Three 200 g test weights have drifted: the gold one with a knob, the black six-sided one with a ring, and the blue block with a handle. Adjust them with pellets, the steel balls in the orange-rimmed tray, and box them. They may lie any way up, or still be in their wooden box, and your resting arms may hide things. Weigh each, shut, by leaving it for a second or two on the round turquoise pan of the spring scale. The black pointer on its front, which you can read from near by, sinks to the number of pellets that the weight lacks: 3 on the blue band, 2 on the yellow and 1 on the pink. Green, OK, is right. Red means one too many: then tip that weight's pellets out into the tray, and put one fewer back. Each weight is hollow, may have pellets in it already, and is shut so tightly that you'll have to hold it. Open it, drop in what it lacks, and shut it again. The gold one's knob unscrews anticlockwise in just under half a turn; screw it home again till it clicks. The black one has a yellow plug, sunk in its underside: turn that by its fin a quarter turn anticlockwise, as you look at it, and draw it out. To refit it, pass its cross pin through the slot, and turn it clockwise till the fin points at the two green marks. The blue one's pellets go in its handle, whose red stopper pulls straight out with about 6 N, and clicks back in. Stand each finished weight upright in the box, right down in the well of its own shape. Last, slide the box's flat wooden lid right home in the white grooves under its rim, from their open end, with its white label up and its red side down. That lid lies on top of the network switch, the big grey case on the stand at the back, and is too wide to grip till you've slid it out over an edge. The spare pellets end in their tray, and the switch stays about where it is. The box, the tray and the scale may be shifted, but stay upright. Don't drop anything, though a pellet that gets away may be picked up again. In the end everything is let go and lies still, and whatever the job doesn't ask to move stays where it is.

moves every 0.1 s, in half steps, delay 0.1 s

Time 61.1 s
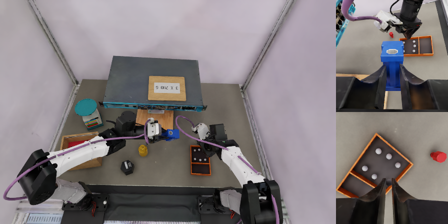C556 R551724343474585545578492562010 L506684343597522513507526404022

R431366476508468534500
R423350487511468529500
R419340485516466529500
R418338479518462530500
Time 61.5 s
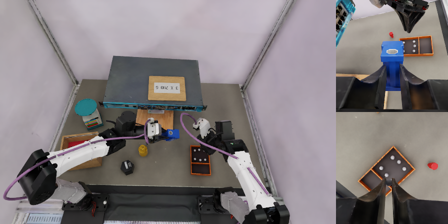C556 R544705341457577547571497571010 L506684343597522513507526404022

R420340479516460537500
R420342479516458541500
R404356483516458541500
R390372487516458541500
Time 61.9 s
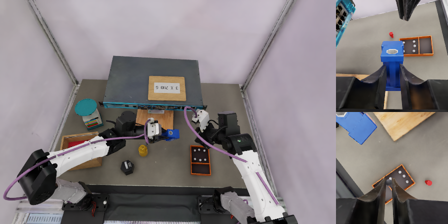C556 R534683340439565545559499581010 L506684343597522513507526404022

R387406494515462536500
R395428508513470535500
R405442523515478531500
R410450530516482529500
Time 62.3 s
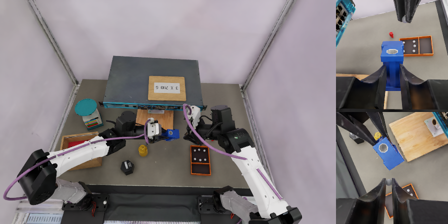C556 R519674338424555535544503590010 L506684343597522513507526404022

R425462527514486524500
R439474523512490520500
R455490519507494516500
R462500515507496513500
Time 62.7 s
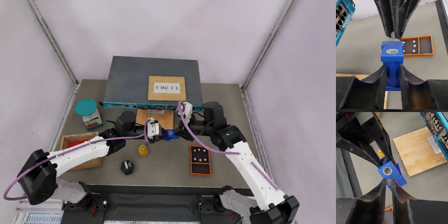C556 R510672341419548533539503592010 L506684343597522513507526404022

R471496511506496510500
R478488511507496508500
R485480510508498507500
R486482508508498507500
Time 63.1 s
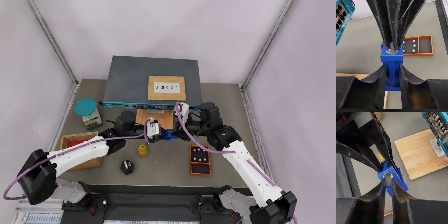C556 R508674342417547532538504593010 L506684343597522513507526404022

R487482507506498506500
R487482507506498506500
R490484506504498505500
R493488505
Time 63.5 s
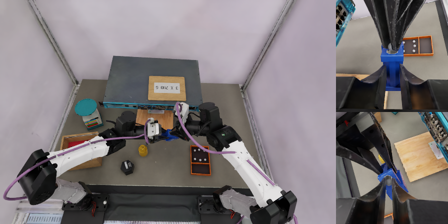C556 R507674343417545532537503593010 L506684343597522513507526404022

R496488503
R497490501
R498490499
R498490499
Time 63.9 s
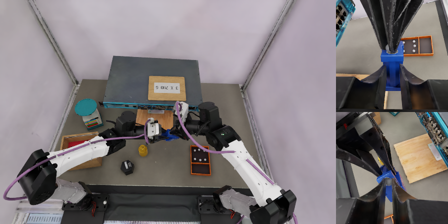C556 R506673343416544532537502593010 L506684343597522513507526404022

R498492499
R499492497
R499492497
R500494500
R501496498
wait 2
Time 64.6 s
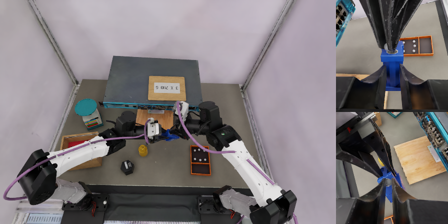C556 R506672343416543532536502593010 L506684343597522513507526404022

hold
R502504497
R499506493
R499506493
R501506494
R502506497
R504508497
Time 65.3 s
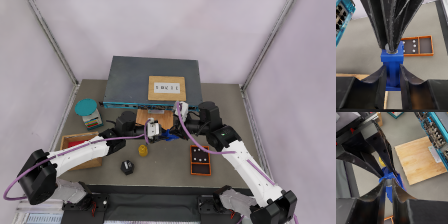C556 R506672343415543532536502593010 L506684343597522513507526404022

R504508497
R504508497
R504508497
R503510499
R503512499
R502514501
R502512501
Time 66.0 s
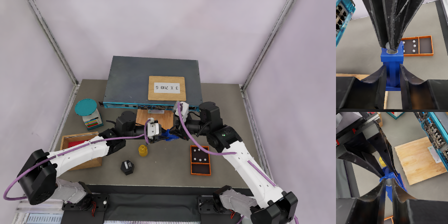C556 R506672342415543532536502593010 L506684343597522513507526404022

R502506501
hold
hold
hold
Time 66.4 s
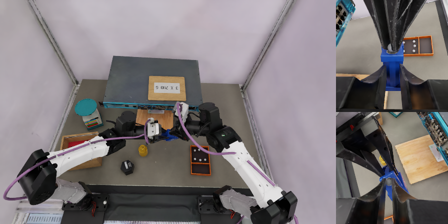C556 R506673342416544532536502593010 L506684343597522513507526404022

R499500502500500500509
R500500500500500500509
R500500500500500500508
hold
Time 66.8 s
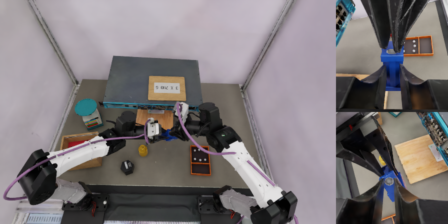C556 R506673342416544532536502593018 L506684343597522513507526404022

hold
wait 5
R514484496
R530470491497502501500
R554466484493506501500
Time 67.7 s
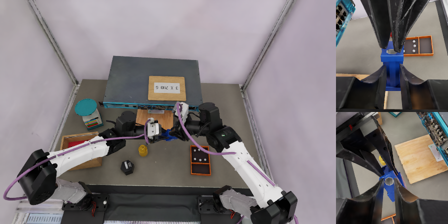C556 R506673342416544532537503593018 L506684343597522513507526404022

R572458478490508501500
R595470477484512500500
R609490473474514497500
R613532490468516496520
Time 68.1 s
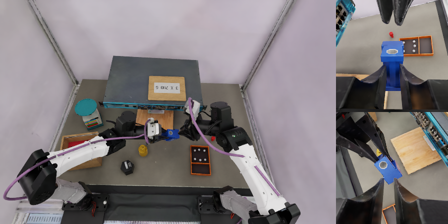C556 R518670342420546538546507589018 L506684343597522513507526404022

R608562503463518496520
R597588510470522497514
R590602515476528498500
R589612508487536499500
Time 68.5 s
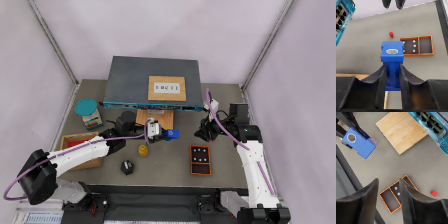C556 R537679345429555544561517577038 L506684343597522513507526404022

R592606512497542498500
R598594522503544495500
R602588534503542490500
R604590551489540483500
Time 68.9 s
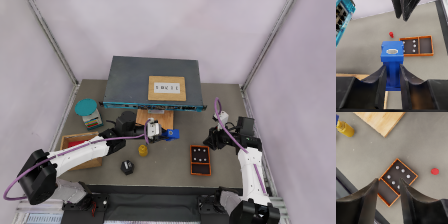C556 R551698345441560553577522560038 L506684343597522513507526404022

R602600559477538476500
R586602575463538464500
R575602583454538454500
R554576587458534447500
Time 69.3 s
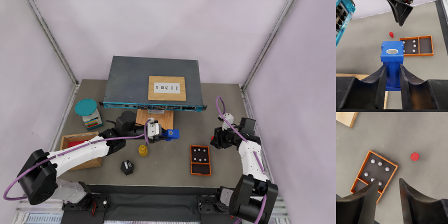C556 R564715352457574551588522542038 L506684343597522513507526404022

R537550594465526444500
R527534579472522448500
R520528564473520450500
R518516533480516466500
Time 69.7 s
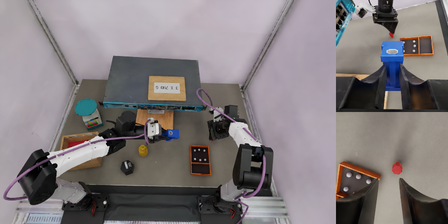C556 R566726364481591538595507532038 L506684343597522513507526404022

R519506511485512478500
R520496497491510488500
R516490500495506493500
R512490502497504496500
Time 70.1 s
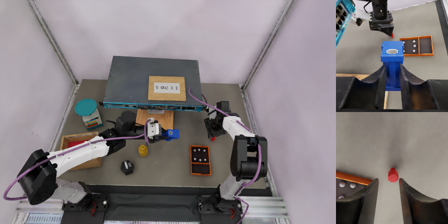C556 R567729367492594532596499528038 L506684343597522513507526404022

R510490503
R505492503
R504496500
R504500497
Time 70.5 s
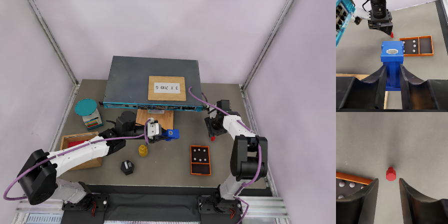C556 R567727368493594533596497527038 L506684343597522513507526404022

R502504497
R504502497
hold
hold
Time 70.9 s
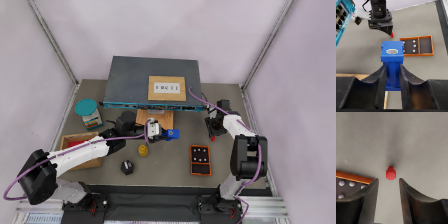C556 R568727367494595531596498527038 L506684343597522513507526404022

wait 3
R502510501497500501500
R504520500494500499500
R504522500494500499500
R504524500493500501500
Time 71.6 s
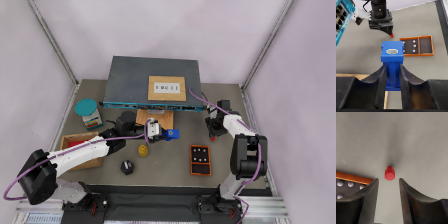C556 R568729367494595530597498526038 L506684343597522513507526404022

R503520502496498500500
R504518505496498500500
R502520505496498500500
R502518505496498500500
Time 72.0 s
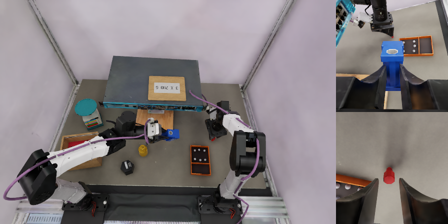C556 R569732366494596526597499526038 L506684343597522513507526404022

R502518505
R502514505497498501500
R502508505
R501504507
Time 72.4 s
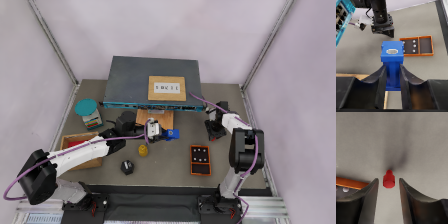C556 R569735366494597523597500525038 L506684343597522513507526404022

R499500506
R499500506
R499500506
R500500504
R500500504
hold
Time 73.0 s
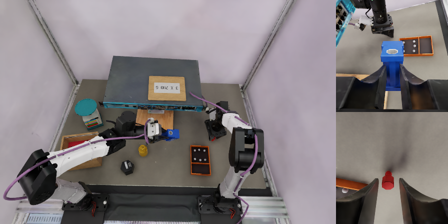C556 R569735366494597522597500526038 L506684343597522513507526404022

hold
R499500502500500500462
R499500502500500500462
R499500502500500500474
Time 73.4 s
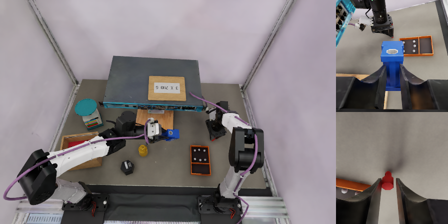C556 R569735367494597523596500526023 L506684343597522513507526404022

R497500501500500500482
R498500499500500500482
R498500499500500500482
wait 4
R500472496504500505490
R503446490508498507490
R507420472524494523490
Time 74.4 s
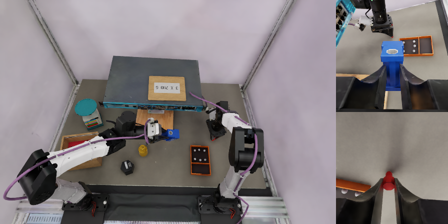C556 R569735367493597523596501526019 L506684343597522513507526404022

R511398451538490535490
R499380424549486548490
R476382407551482553490
R439386411544476552490
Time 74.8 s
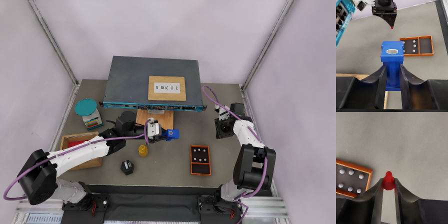C556 R573719361481589542596508527019 L506684343597522513507526404022

R415388414536472550490
R393392425525466541490
R384398429516464534490
R376406436504460525490
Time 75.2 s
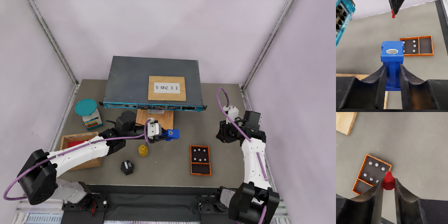C556 R565699352462572558590516540019 L506684343597522513507526404022

R369398448502456517490
R369392455499458513490
R378394453497462510490
R383400451496468507490
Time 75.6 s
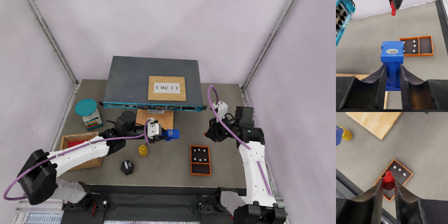C556 R546683347445565552578517561019 L506684343597522513507526404022

R391406453495470504490
R400430463493474501490
R409450475492478498490
R421478486491482495490
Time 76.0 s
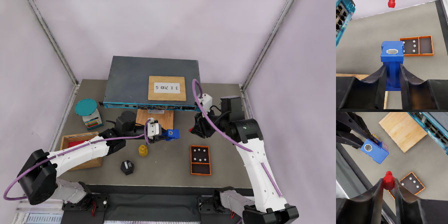C556 R527666342433562541562517576019 L506684343597522513507526404022

R429496492492486493490
R443510500492490493490
R450514504497494494490
R463518509
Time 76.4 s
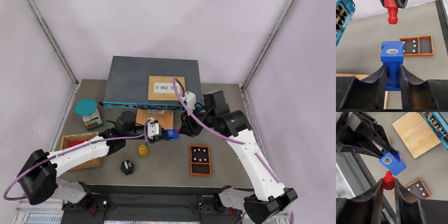C556 R515665340431565531554518582019 L506684343597522513507526404022

R471520511
R482510513
R490512510
R494514506
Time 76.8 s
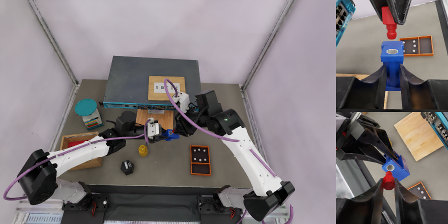C556 R511667341431566530553517583019 L506684343597522513507526404022

R496514503
R496516503
R497514501
R498512499
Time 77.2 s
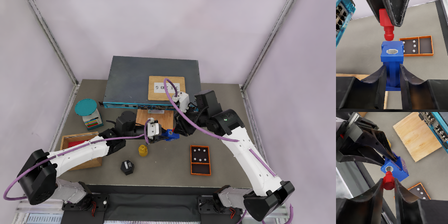C556 R511667342431566531554517583019 L506684343597522513507526404022

R498506499
hold
hold
R501496498
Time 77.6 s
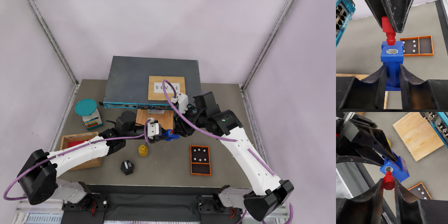C556 R511669342432566531554517582019 L506684343597522513507526404022

R501496498
R501496498
hold
hold
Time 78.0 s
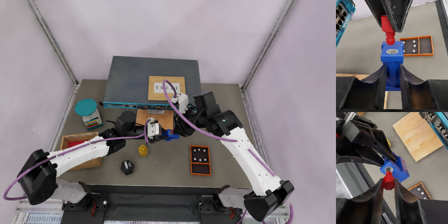C556 R511669342432566531554517582019 L506684343597522513507526404022

hold
R498502499
R498506499
R496510500
R495514502
R494514503
R493512505
R495508504
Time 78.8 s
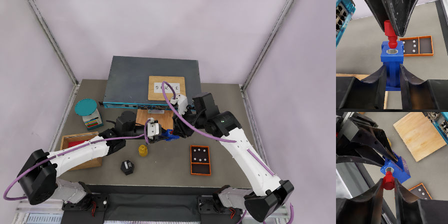C556 R510670341432566531554517582019 L506684343597522513507526404022

R495504504
R498502503
R498502503
hold
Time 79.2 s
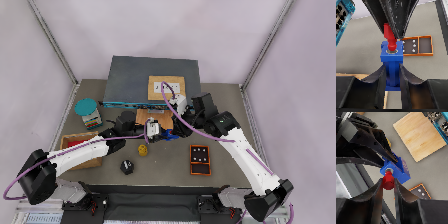C556 R510671342431566531554517582019 L506684343597522513507526404022

hold
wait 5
R500504500
R500504500
R497506501
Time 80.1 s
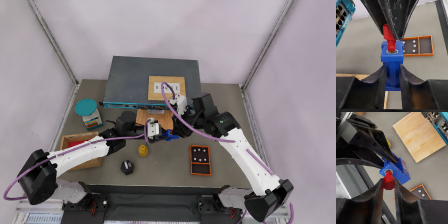C556 R509671342432566531554517582019 L506684343597522513507526404022

R497504501
R497504501
R497506501
R499504502
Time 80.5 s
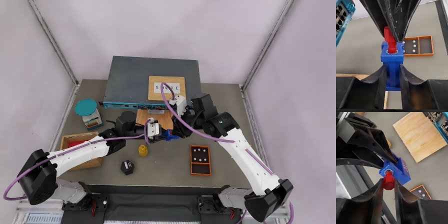C556 R509672342432566531554517582019 L506684343597522513507526404022

hold
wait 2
R497504501
R495508502
R492512502
